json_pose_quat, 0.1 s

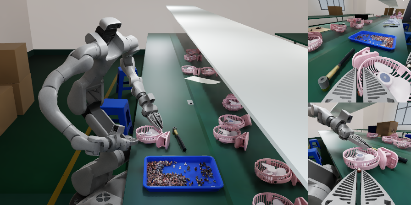R 285 -138 57, 1 94 -33, 100 -1 -1, 10. L 322 54 79, 78 -38 -49, -44 -90 1, 15. Base. Camera 1232 -1355 847, -53 78 -34, 83 56 0
{"right": {"position": [0.285, -0.138, 0.057], "rotation": [0.409, -0.583, -0.572, -0.407], "gripper": 0.010}, "left": {"position": [0.322, 0.054, 0.079], "rotation": [0.117, 0.841, -0.191, 0.492], "gripper": 0.015}, "base": [0.000, 0.000, 0.000]}

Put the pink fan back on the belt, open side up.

{"right": {"position": [0.291, -0.139, 0.056], "rotation": [0.406, -0.583, -0.571, -0.411], "gripper": 0.006}, "left": {"position": [0.324, 0.054, 0.076], "rotation": [0.115, 0.841, -0.192, 0.492], "gripper": 0.017}}
